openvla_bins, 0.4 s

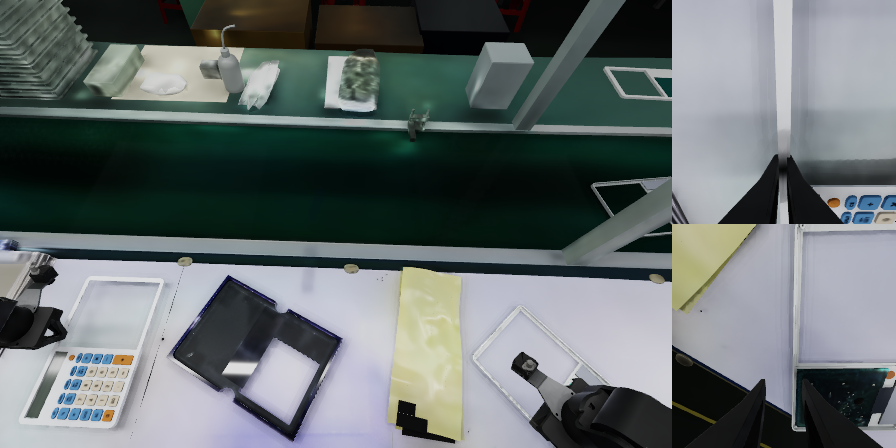R 335 316 484, -1 51 86, 78 -53 32, 28. L -541 216 583, 1 50 87, 100 3 -3, 6. Base. Camera 651, 1 -50 -86

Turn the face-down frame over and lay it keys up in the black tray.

129 128 128 128 128 127 72 125 134 139 128 127 128 0 128 128 128
